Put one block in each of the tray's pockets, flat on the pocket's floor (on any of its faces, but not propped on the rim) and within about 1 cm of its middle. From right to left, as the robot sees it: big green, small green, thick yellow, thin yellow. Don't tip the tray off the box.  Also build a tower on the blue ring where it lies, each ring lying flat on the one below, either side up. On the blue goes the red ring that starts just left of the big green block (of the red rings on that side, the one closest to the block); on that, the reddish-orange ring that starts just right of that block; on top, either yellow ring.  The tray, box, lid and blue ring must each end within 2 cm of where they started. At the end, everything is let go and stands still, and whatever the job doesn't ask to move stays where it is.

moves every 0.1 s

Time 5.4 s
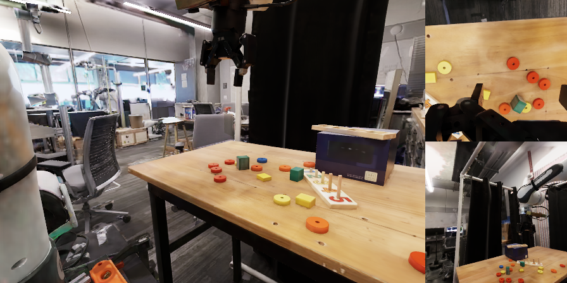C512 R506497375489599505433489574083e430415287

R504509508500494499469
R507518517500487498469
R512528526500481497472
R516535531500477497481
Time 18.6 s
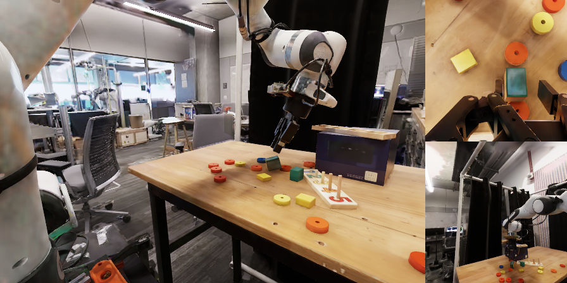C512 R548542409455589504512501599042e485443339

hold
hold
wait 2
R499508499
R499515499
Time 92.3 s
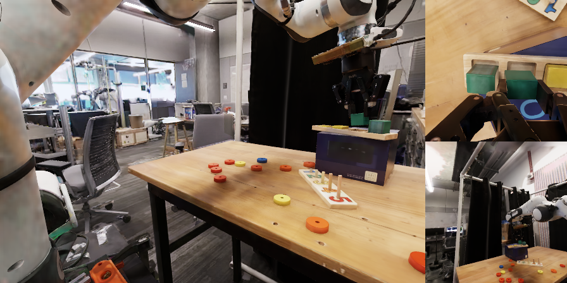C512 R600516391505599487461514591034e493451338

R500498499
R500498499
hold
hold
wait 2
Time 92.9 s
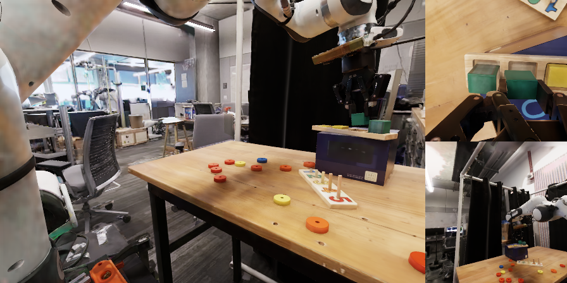C512 R600516391505599487462514591034e493451338

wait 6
R499504500
R499508500
R499512500
R499515501
R500513502
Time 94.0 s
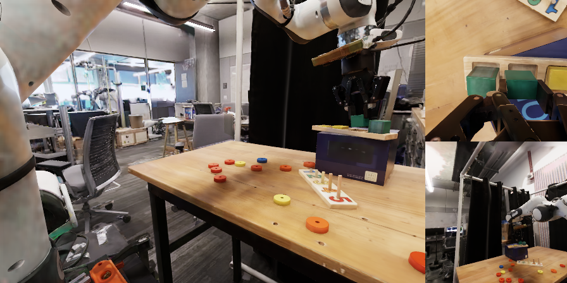C512 R600518391505599486462514591034e493451338

R500511504
R500508505
R500507506
R500508505502500500490
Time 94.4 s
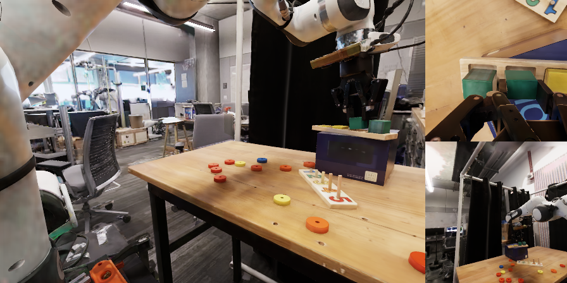C512 R599519392505599486462514591034e493451338

R501509505
R502511503508500503490
R502512502514500505490
R502510501513500505490
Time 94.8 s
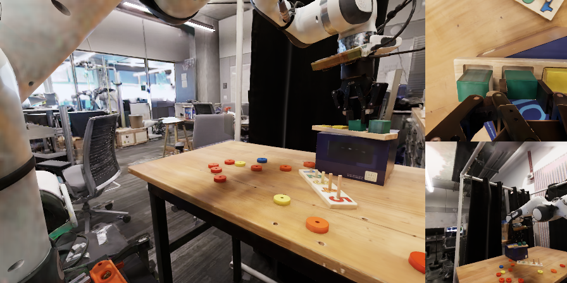C512 R600521392503600491463510592034e493451338

R500506499510499504490
R498502501507499503490
R496501504505498502490
R496502505504498501490
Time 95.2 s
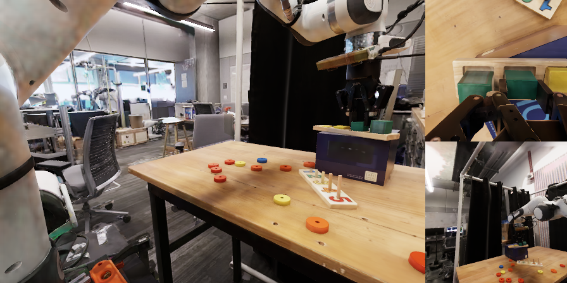C512 R600522391502600495464505593034e494450336

R497502505504498501490
R497502503503498501490
R499501500
R499500500
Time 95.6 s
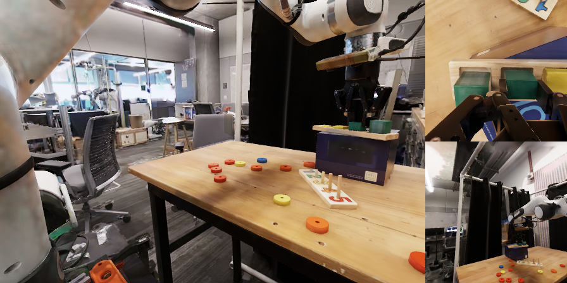C512 R600522392501600498462502593034e494449335

hold
hold
hold
hold
hold
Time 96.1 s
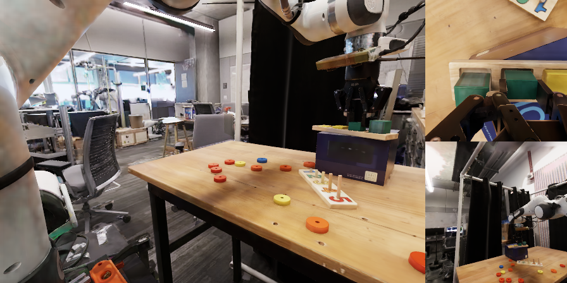C512 R599522392500600498462502592034e494448335

R501500500500500500514
R501499500500500500507
R501498500500500500507
R501497500
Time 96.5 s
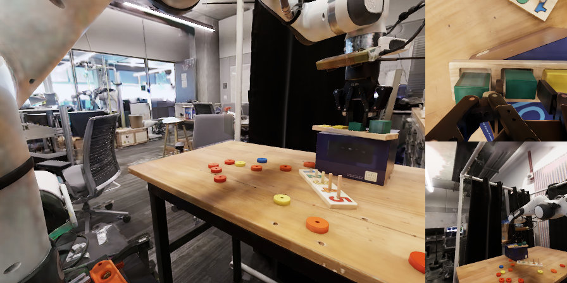C512 R599522392501600498462502592041e494448335

R501487500
R501476500
R488465505500502500500
R474458510499503501500
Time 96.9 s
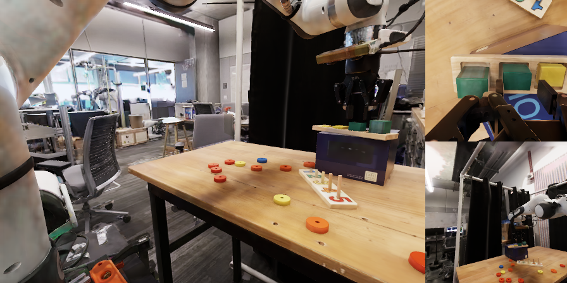C512 R599516393502600500462501592041e492447334

R461468514499505502500
R452482517498507502500
R448497516498507502500
R448508513497508501500
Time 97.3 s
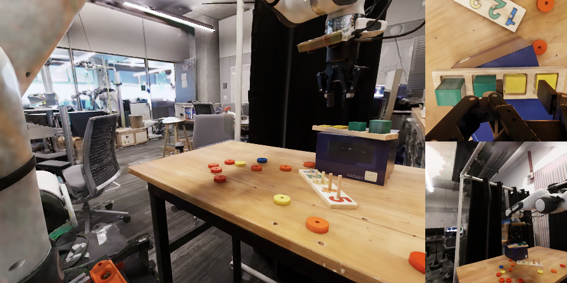C512 R587510401500600501465499594041e486440334

R451513511497508500500
R453515509497508499500
R454516507497508499500
R456517507497508498500
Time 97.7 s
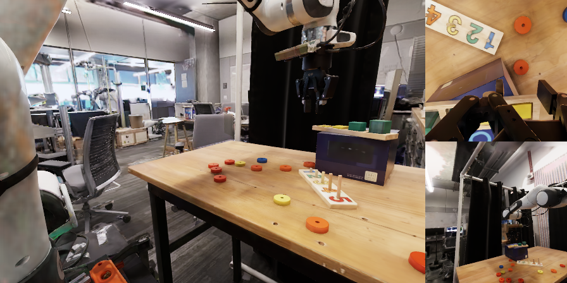C512 R573514407498600501471499596041e478434334

R457517507497508498500
R458519508498508498500
R459520508498508498500
R461520508498508497500
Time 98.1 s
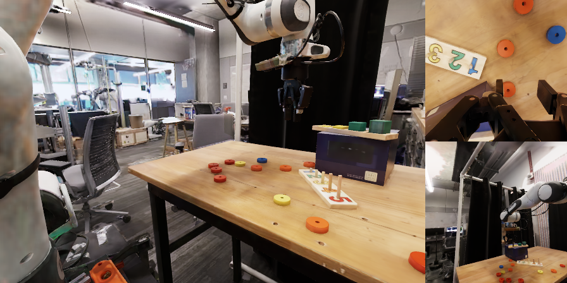C512 R560521412498600501476498597041e472430333

R463521508498508497500
R463521508498507497500
R464522508498507497500
R465522509498508497500
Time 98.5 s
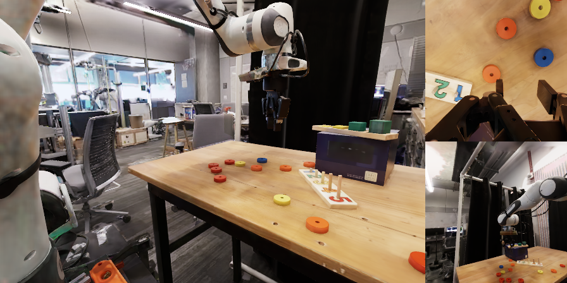C512 R547528417498600501481498598041e468428333

R466522509498508497500
R467522510498508497500
R467521510498508497500
R468521511498508497500
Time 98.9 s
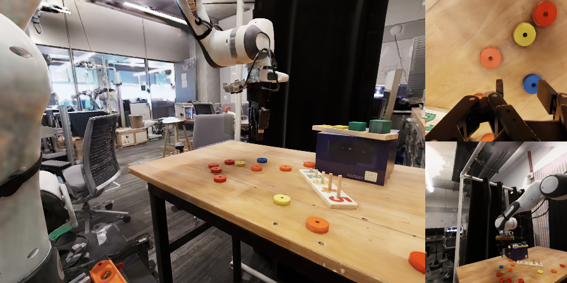C512 R535536421497600501487499599041e465428334

R468521511498507497500
R469521512498507497500
R471521512499507497500
R476519511499507497500
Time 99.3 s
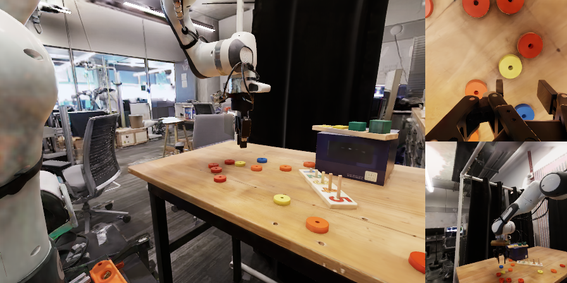C512 R523543426497600501492499600041e462428336

R482516509499506497500
R489515507499505497500
R494513506498505497500
R497512506498504497500
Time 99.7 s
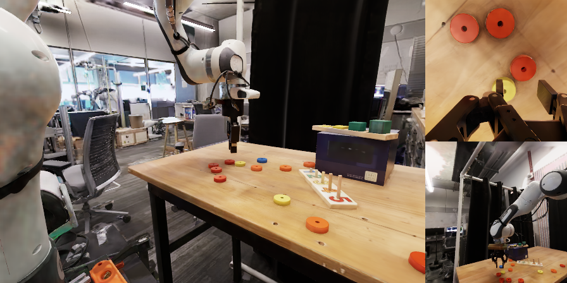C512 R516547427497600501496499600041e460428337

R500512506498503497500
R502511507499503497500
R503511506499503497500
R503510506499503497500
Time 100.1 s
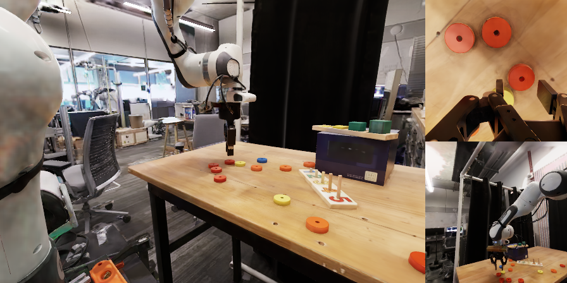C512 R514550428497600501497499600041e460428338

R502510506498503497500
R502509506498503497500
R505507506499502497500
R507505505499502497500
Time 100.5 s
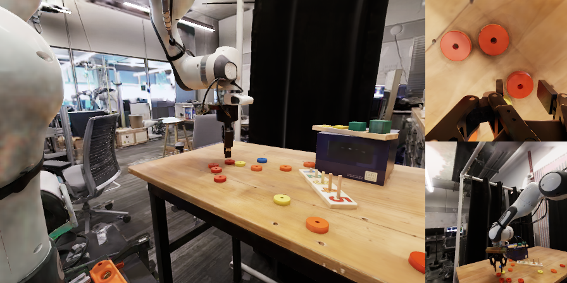C512 R512551429497600501497499600041e460428339

R509503504499502497500
R509503504498502497500
R509503504498502497500
R509503504498502497500
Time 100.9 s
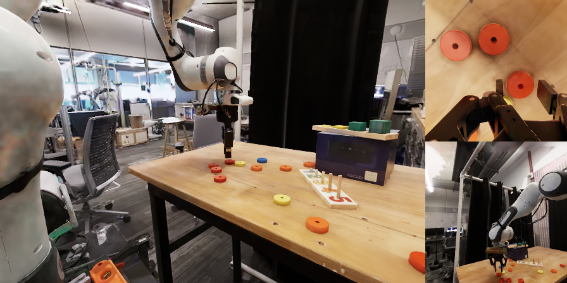C512 R512552429498600500498500600041e460429339

R508502504
R507501505
R505501504
R504500502
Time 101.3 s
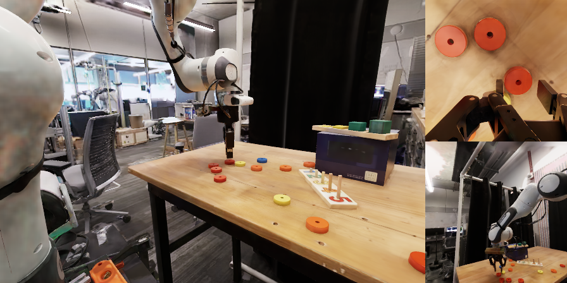C512 R514552430500600500499500600041e460429340

hold
hold
R499499498
R498499498
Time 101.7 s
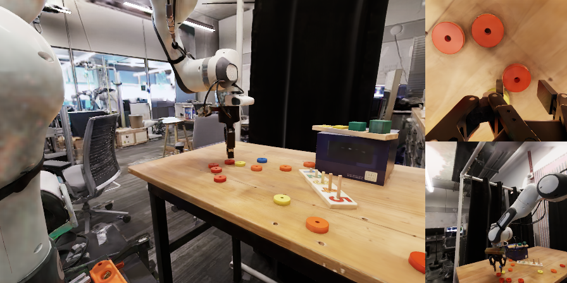C512 R515552430501600500499500600041e460430340

R498499498
R498499498
R499499498
R499499498
R499499498
R499498499
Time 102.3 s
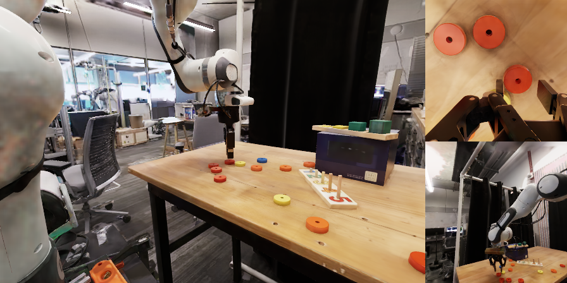C512 R514553430500600499499501600041e460430341

hold
hold
R500503499501500500511
R499507499501500500511
R499510499501500500508
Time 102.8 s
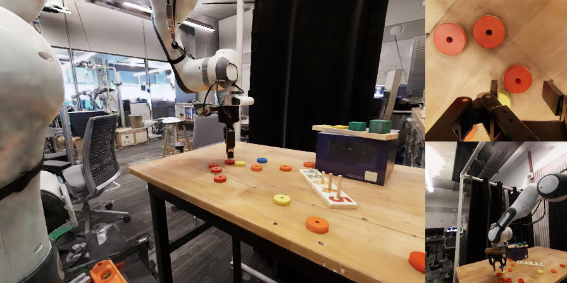C512 R514553430500600499499501600052e460430341

R499513499
R500515500
R500516501
R501516502
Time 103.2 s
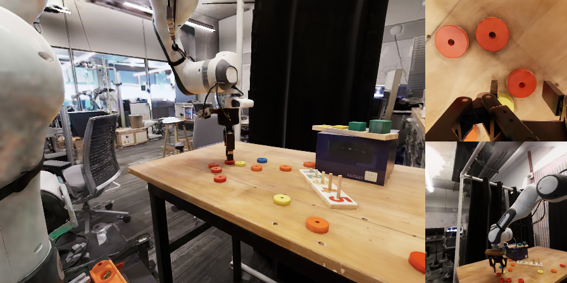C512 R514555429500600498499502600052e461430341

R501514502
R501511503
R501508503
R501506503
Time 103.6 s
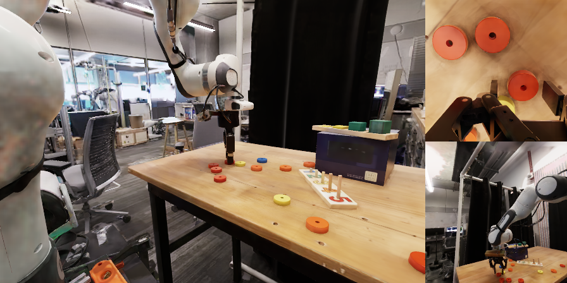C512 R514556429500600498499502600052e461431342

R501506503
R501506503
R500506502
R499505501
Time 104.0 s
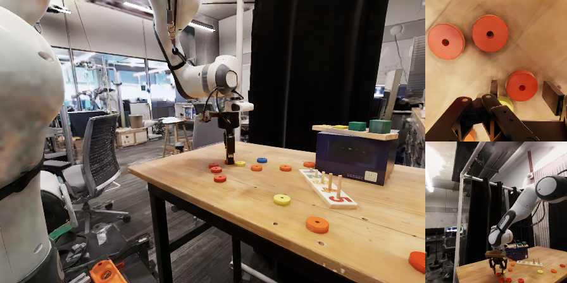C512 R514557430501600499499501600052e461431342

R499502501
hold
hold
hold
hold
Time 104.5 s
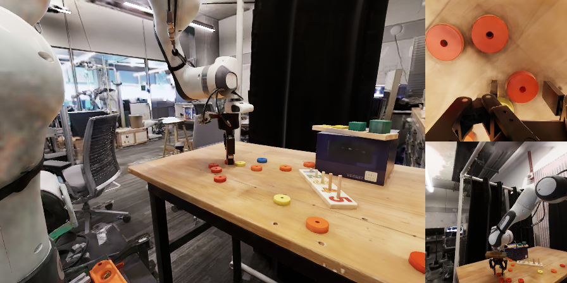C512 R514558430501600500499500600052e461431342

R499499500500500501460
R499499500500500501460
R500499500500500501460
R500499500500500501460
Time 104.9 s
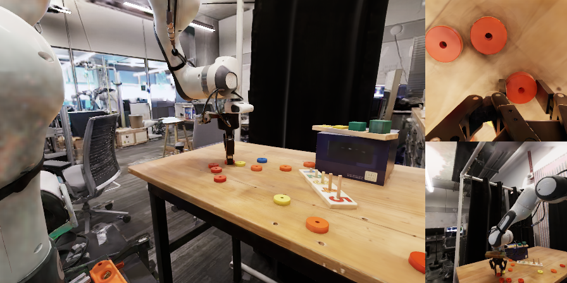C512 R514558430500600500500500600035e461431342

R500499500500500500465
R500499499499500500465
R500499499499500500465
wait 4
R501486499
R502473500
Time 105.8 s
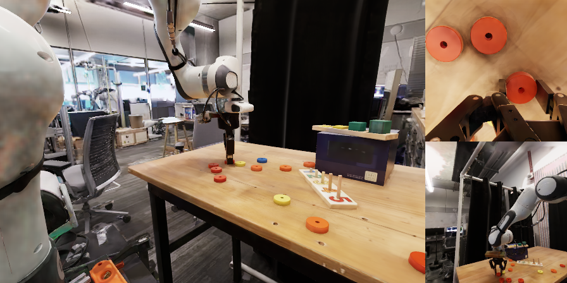C512 R514557430500600500500500600035e461431342

R521462501
R541457502
R553467501
R558480501
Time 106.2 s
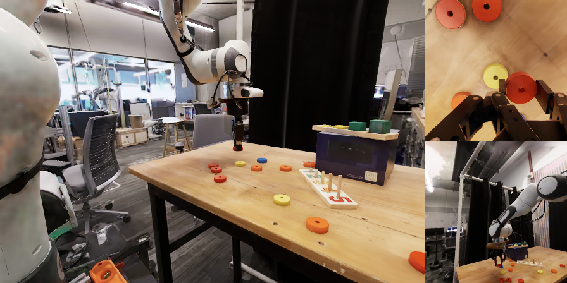C512 R524545430500600500500500600035e463430340

R555493503
R541503506
R534515509
R528522510500499499490
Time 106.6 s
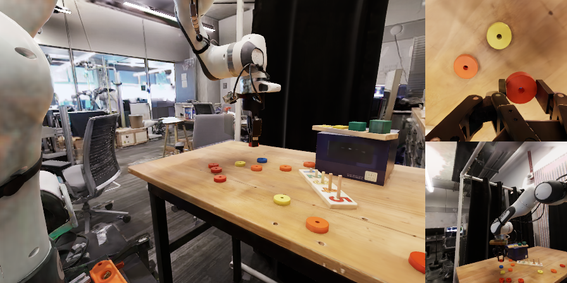C512 R536543430500600500500500600035e468433341

R525524509
R523523508
R521520508
R516518508
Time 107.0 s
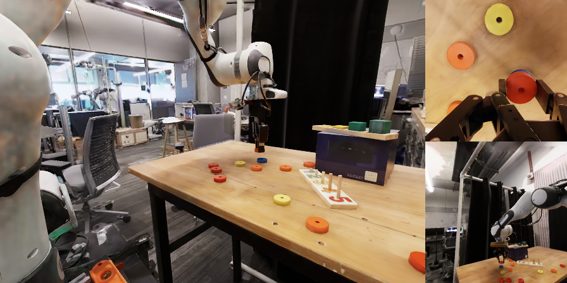C512 R542548430500600499499501600035e471438345

R511516508
R508516508
R506515508
R506516507
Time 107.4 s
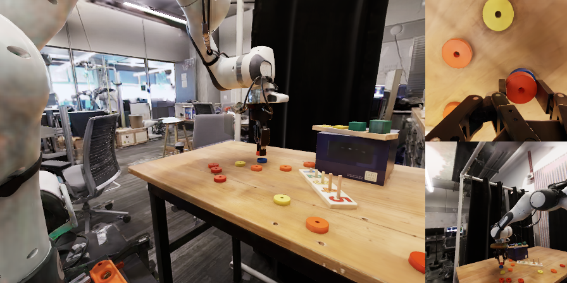C512 R543551431500600498499502600035e472440346

R505516506
R505513506
R505510506
R505508506
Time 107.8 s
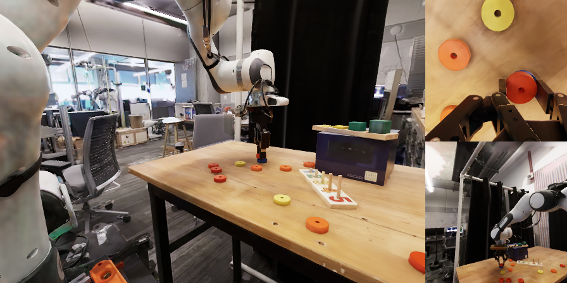C512 R543554431500600498499502600035e473440347

R505506506
R505506506
R505506506
R504506504
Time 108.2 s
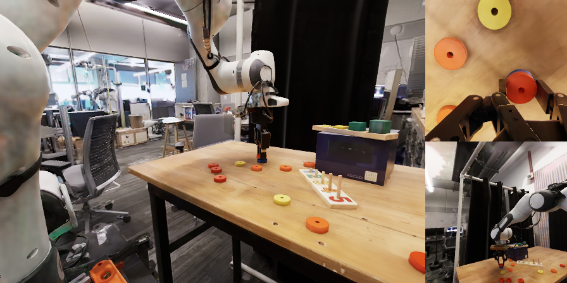C512 R543554432500600500499500600035e473441347

R503505503
R502502502
hold
hold
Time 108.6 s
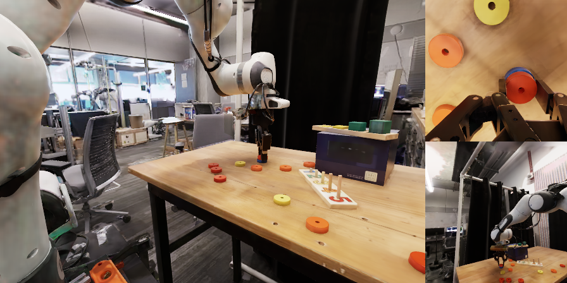C512 R544555432501600500499500600035e473442348

hold
hold
hold
hold
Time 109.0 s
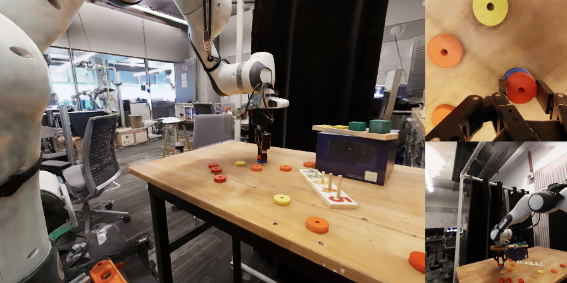C512 R544555433501600500499500600035e473442348

hold
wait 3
R499500499499500501516
R499499499499500501516
R499498499499500501516
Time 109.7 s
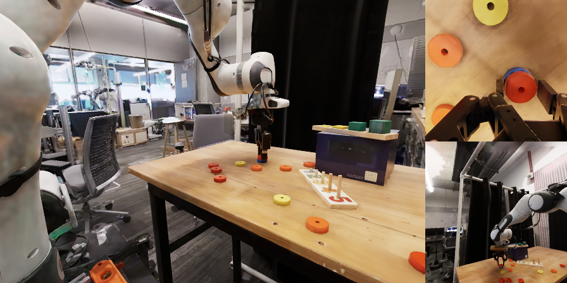C512 R544555432501600500499500600045e473442348

R499497499499500501511
R499489499
R499480499
R493473486
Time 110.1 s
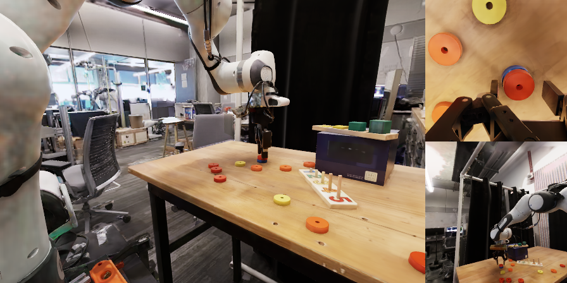C512 R545553433501600500499500600051e473441347

R487468472
R481477459
R476487452
R475496452
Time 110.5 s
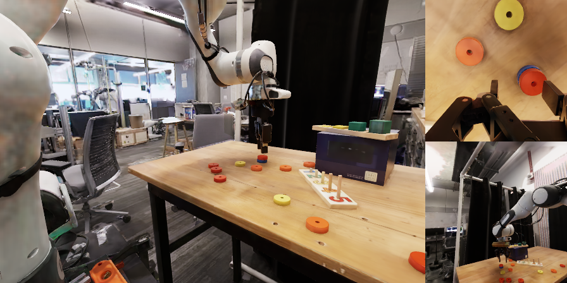C512 R542548426500600499500501600051e470435342

R478501459
R482504467
R486505473
R489504478
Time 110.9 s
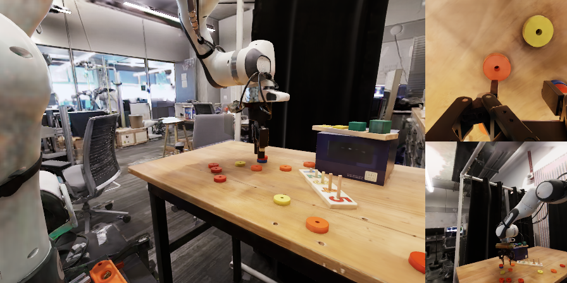C512 R538550418498600499500501600051e468431338

R491503482
R492501484
R493500485
R494500485
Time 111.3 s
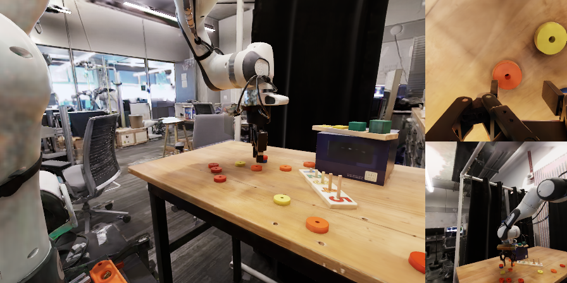C512 R536552414498600499501501600051e467430337

R494500486501499498500
R495498488
R496497491
R497495493
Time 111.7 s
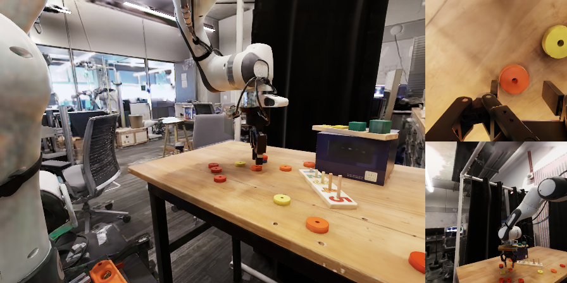C512 R535553413498600499501501600051e466429336

R498495494
R498495495
R498495495
R498496495
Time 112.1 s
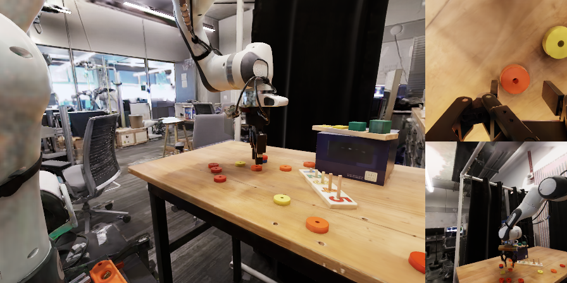C512 R535553412499600500501500600051e466429335

R499497495
R499498497
hold
hold
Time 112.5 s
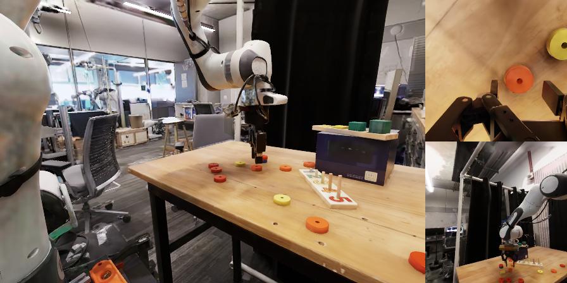C512 R534552411500600500499500600051e465427334

R501501501
R501501502
R501501502
R501501502
R501501502
R501501502
R501501501
R502501501
R502506501
R502510501
R502512501
R501514501
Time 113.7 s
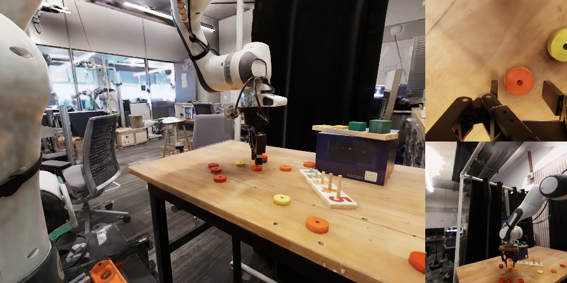C512 R534553411500600500499500600051e465428334

R501514501
R501513501
R501513501
R501509501
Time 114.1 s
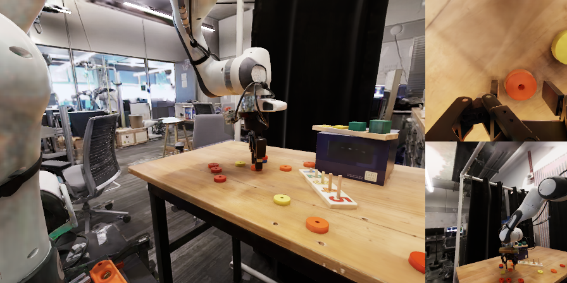C512 R535557411501600499499501600051e466429336

R500506501
R500504501
R500502501
R500502501
R500502500
R500502500
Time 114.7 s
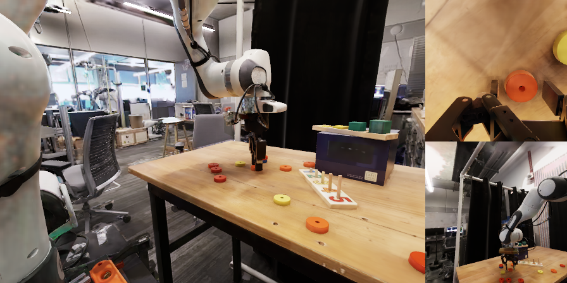C512 R535557411501600500499501600051e467429336

R500502500
hold
hold
hold
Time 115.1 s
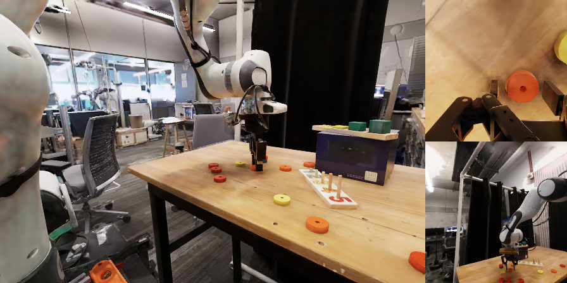C512 R535558411500600499499501600051e467430336

hold
hold
R500500501500501501460
R500500501500501501460
R500500501500501500460
